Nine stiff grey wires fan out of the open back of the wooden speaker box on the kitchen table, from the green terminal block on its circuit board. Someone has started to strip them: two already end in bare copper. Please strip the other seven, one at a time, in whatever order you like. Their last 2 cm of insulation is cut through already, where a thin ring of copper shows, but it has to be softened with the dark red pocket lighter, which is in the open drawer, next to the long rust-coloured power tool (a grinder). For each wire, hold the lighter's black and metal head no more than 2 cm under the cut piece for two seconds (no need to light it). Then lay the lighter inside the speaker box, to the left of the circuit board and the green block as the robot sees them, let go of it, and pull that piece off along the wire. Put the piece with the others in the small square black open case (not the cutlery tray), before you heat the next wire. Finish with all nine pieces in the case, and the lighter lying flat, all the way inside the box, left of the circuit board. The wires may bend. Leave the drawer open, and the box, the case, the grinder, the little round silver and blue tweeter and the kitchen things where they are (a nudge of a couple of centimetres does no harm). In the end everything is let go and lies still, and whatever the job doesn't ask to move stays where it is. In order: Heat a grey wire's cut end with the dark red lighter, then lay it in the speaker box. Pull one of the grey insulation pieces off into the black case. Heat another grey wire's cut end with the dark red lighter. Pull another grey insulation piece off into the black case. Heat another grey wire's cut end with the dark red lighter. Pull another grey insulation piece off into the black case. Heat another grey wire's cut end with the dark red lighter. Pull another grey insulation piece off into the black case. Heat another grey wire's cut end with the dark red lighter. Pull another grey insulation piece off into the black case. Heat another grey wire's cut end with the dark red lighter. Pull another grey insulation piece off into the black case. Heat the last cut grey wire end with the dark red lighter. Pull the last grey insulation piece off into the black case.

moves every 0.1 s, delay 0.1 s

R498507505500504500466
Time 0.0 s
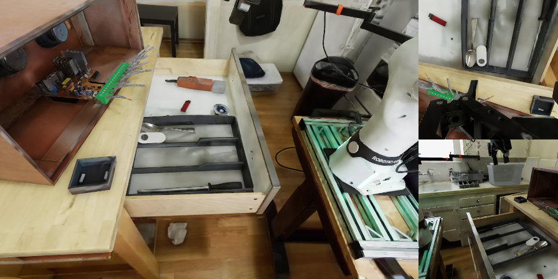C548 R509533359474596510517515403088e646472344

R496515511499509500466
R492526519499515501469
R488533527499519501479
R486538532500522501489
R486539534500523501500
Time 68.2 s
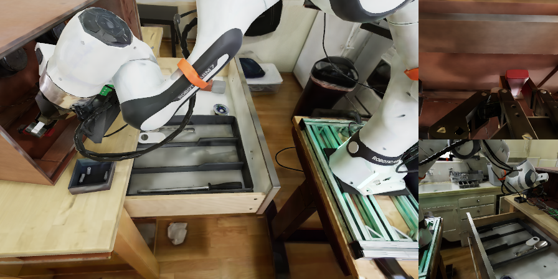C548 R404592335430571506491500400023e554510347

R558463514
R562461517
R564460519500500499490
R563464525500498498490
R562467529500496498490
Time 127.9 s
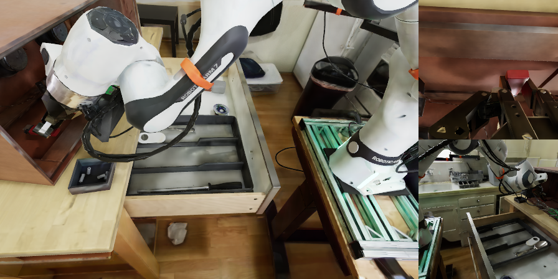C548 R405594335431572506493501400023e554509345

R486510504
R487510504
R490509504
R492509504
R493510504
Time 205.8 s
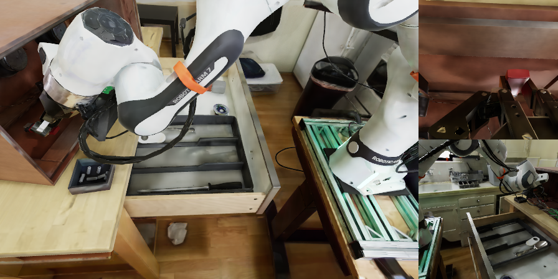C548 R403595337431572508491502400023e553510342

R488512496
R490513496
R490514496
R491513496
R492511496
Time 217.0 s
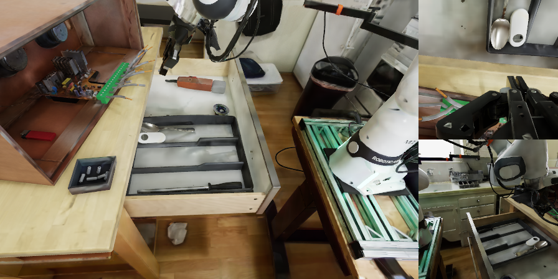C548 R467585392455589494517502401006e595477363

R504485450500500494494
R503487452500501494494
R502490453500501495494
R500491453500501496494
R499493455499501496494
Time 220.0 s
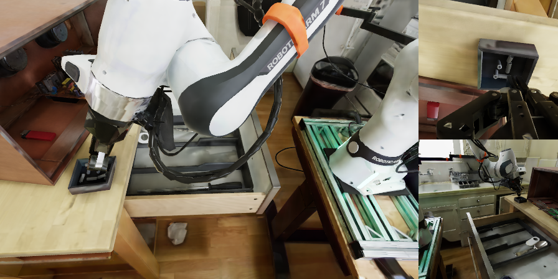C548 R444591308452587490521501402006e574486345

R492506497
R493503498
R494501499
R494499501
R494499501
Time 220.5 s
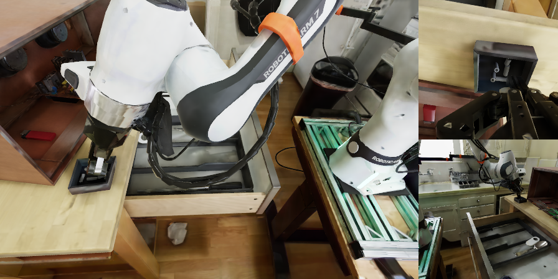C548 R444593307452587490521501402006e573487345

R495499501
R496499501
R497500500
hold
hold
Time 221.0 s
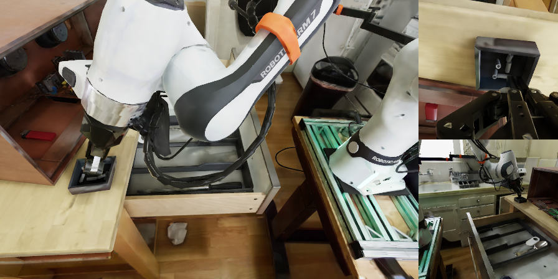C548 R442592308451587491519500402006e572487345

hold
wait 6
R502506501
R501512501
R501516501
R501517500
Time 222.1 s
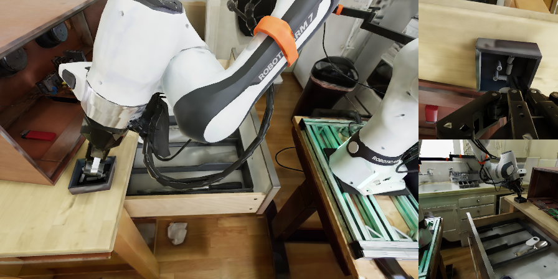C548 R442594308452587491519501402006e572488344

R500512499
R499506498
R497501497499500503494
R497499497499500503494
R498499498499500502514
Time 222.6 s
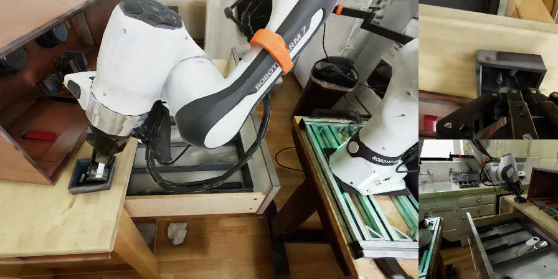C548 R443598308452587492518501402006e570489344

R500500499499500501508
R501500500499500501508
hold
R502501501
R503501501
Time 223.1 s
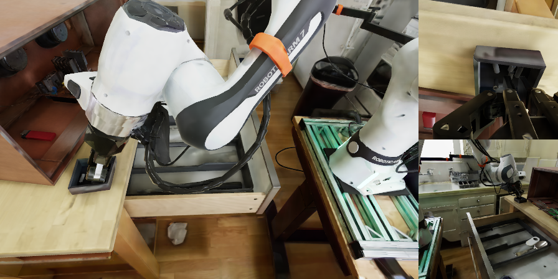C548 R442597307451586491518500402014e570489344

R502501501
hold
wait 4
R501489500
R501480500
R500467502
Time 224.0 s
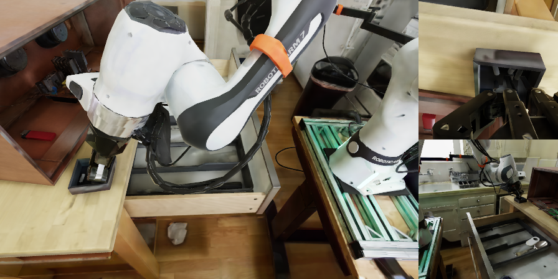C548 R442597308450586491519500402014e570489344

R500457504500501500500
R496460515500505502534
R492467525500508504534
R488482535500511506532
R485495540500514508522
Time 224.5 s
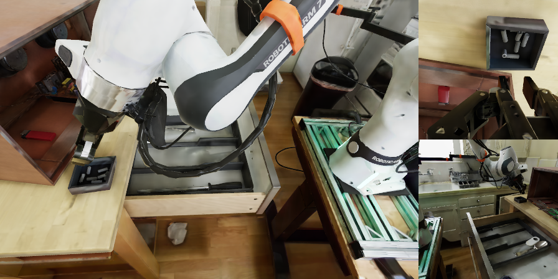C548 R439585312445583493513500401031e575485344

R481503539500514509512
R478506534500513510500
R471509528500511509500
R465510524500510508500
R455512519500508506500
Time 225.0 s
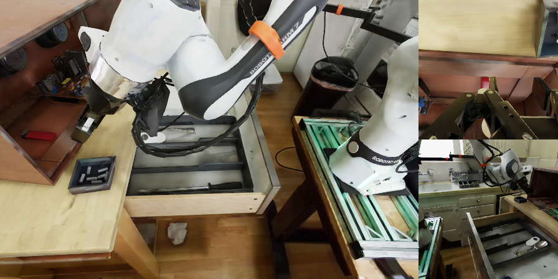C548 R433585328436576503495501400048e573487342

R450512514501506505500
R450512510501504505500
R456511506501503504500
R461510503501501503500
R465508500
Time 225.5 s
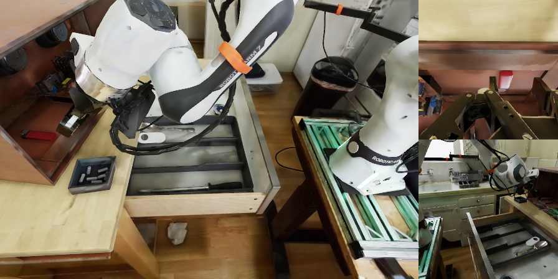C548 R421589335433573508488500401048e565494340

R469506500
R473505501
R476505501
R480505501
R482505500
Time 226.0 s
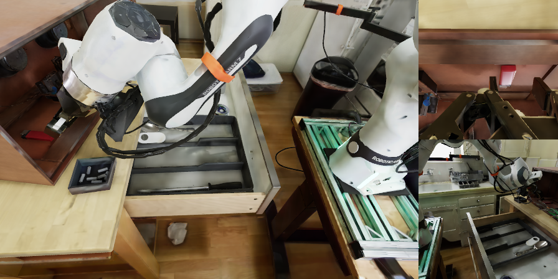C548 R414590335431571508488500401048e560500340

R483505500
R482505501
R484505501
R487504500
R490504500
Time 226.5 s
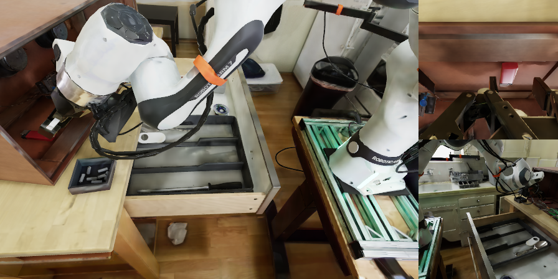C548 R411591336430571508488500401048e558503341

R492503499
R493503499
R493503500
R494502499
R495502500
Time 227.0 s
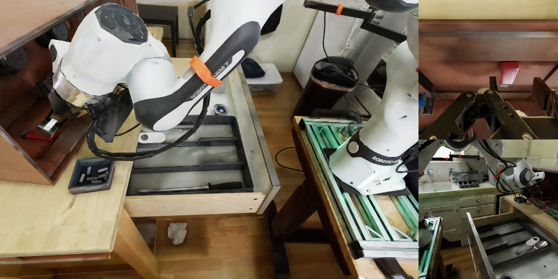C548 R409592336431572509488500401048e557504341

R497501500
hold
hold
hold
hold
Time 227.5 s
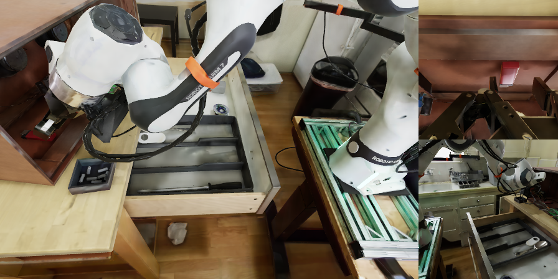C548 R408592336431572509488501401048e556505341

hold
R494505501500498500500
R488509501500496500500
R487509502500497500500
R485511503500497501500
R484511502500497501500
R484510500500497501500
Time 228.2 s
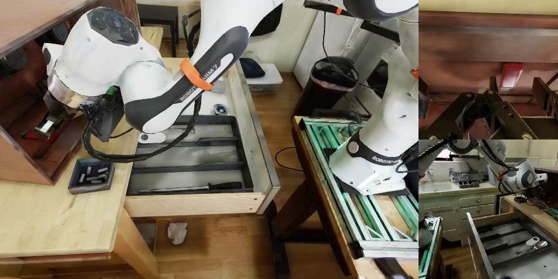C548 R405595336431572507491501400048e554509344

R487508499
R488507499
R490507499
R490507498
R490508498
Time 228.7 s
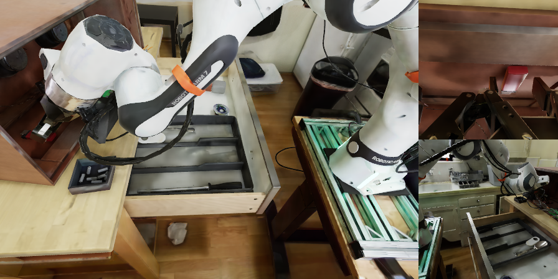C548 R402598337431572505493501400048e551513345

R491507498
R493506499
R495504499
R496502499
R497501499
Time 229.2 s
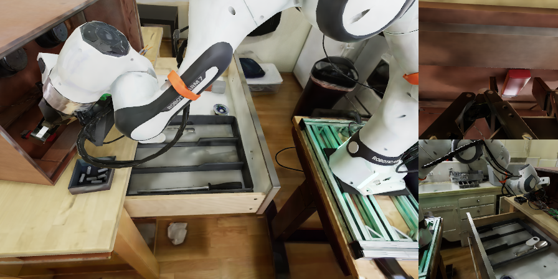C548 R400600337431572505493501400048e550516345

R498500498
R499501498500499500460
R499501499500499500460
R500501500500500500460
R500501500500500500465
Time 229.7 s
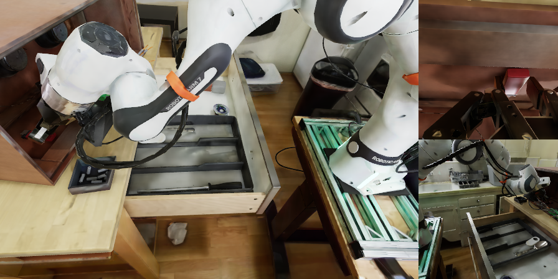C548 R399600336431572505494501400030e550517345

R500500500500500500475
R500500500500500500477
R500500500500500500477
R500500500500500500477
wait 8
R503493500
R505485500
R519479499
R532473499
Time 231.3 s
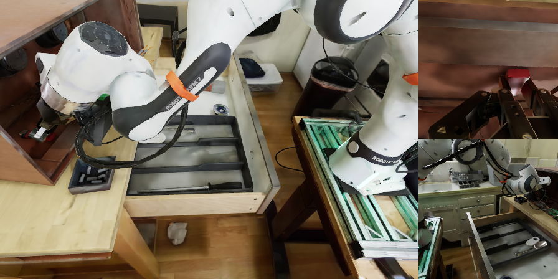C548 R399599336430572505494501400023e550516345

R544471499
R557462504
R566455509
R573449514
R561460512
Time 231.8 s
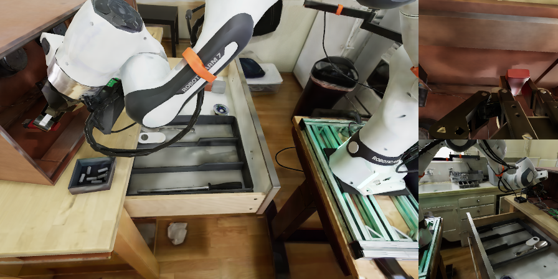C548 R408588337430571504495501400023e557504345

R564460513
R562467514499503498490
R563470515498503498490
R563472515498504497490
R565478517498505496490
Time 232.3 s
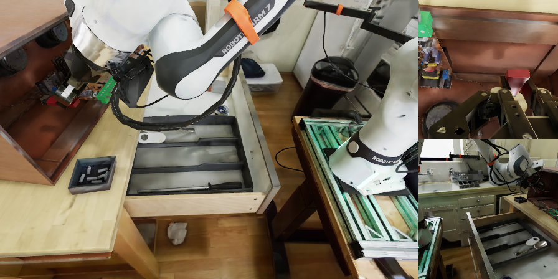C548 R424574342431572506493502400023e572488346

R566483518498507495490
R567488519499508494490
R568492520499509493490
R568495521498511492490
R568496522497512492490
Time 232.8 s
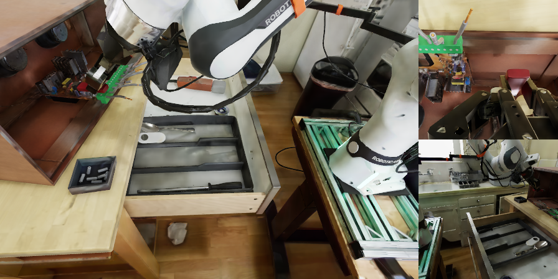C548 R440569348436576510487502401023e586478347

R567497523497513493490
R567498523497513493490
R566498524497513494490
R562509522497513494490
R557519521497512495490
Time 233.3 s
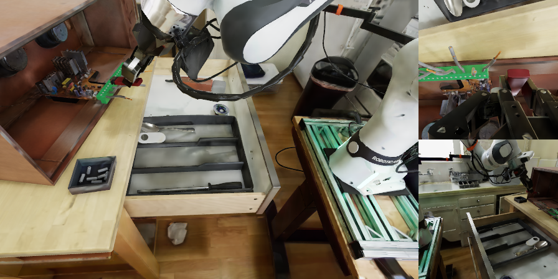C548 R458569355445582516475502403023e599473346

R551526518497511496490
R539533514498508497490
R527536510499506499490
R517531506499504501490
R510526504499503502490
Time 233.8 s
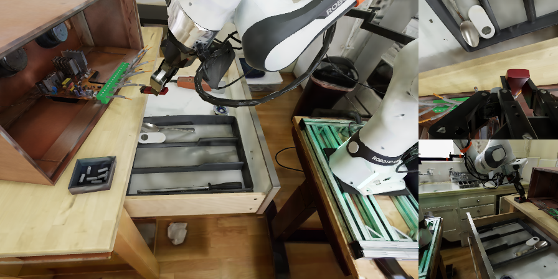C548 R471579360452586519467502406023e603471346

R506517503498502503490
R505509503498502503490
R505504502498502503490
R506501502499502503490
R499499504499502503490
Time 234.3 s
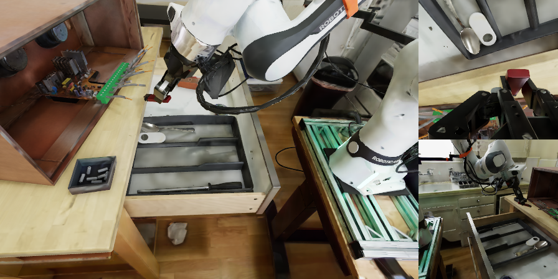C548 R471584360453586519466502406023e600472347

R493498507499502503490
R487497509499502502490
R480497510
R483498508
R483499508
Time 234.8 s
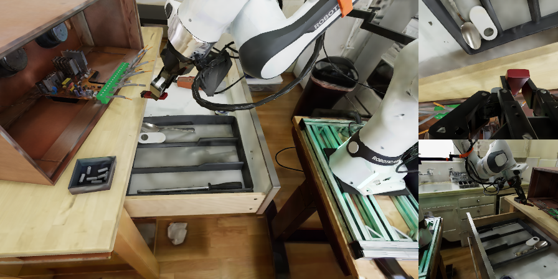C548 R468583362451585519465501406023e599473347

R484499507
R485499508
R489499506
R489497507
R489494507
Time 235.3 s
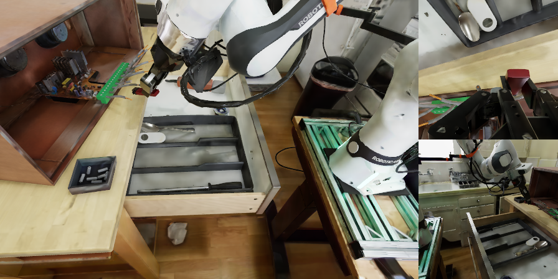C548 R463582364450584519465500406023e595474348

R491494506
R493495505
R497498503
R499500502
hold
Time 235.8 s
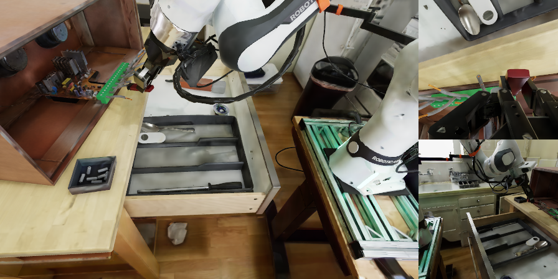C548 R460580365450584519465500406023e594475348

R501501501
R502501501
R502501501
hold
hold
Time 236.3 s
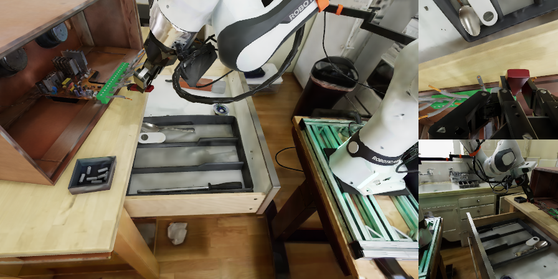C548 R460580365451585519465500406023e594475348

hold
hold
hold
hold
hold
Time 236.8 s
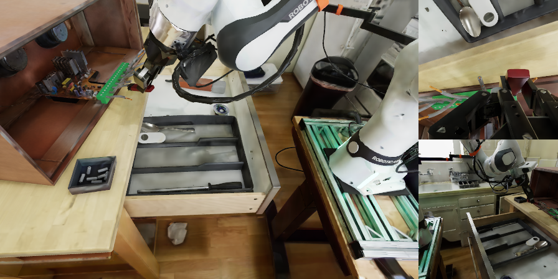C548 R460580365451585519465501407023e594475348

hold
hold
hold
hold
hold
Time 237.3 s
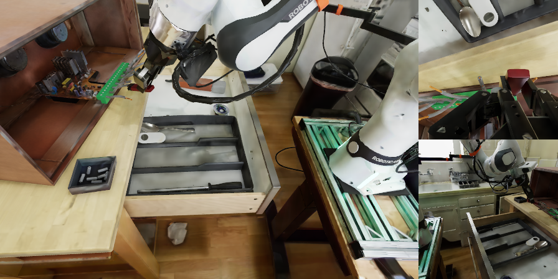C548 R460580365451585519465501407023e594475348

hold
hold
hold
hold
hold
